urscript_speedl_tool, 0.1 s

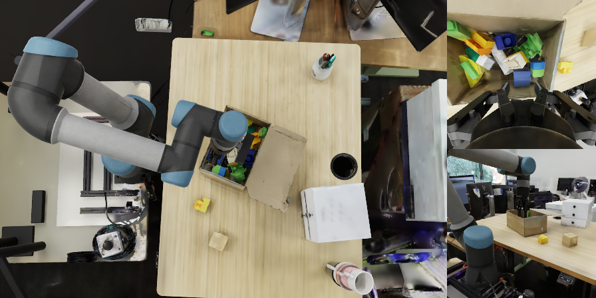R -24 1328 210, -17 98 -8, -38 -14 -91, 59. Camera 1436, 0 99 16, 100 0 0

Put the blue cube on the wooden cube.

speedl(in_tool([0.002, 0.000, 0.062, 0.00, 0.00, 0.00]), a=5)
rq_move(78)
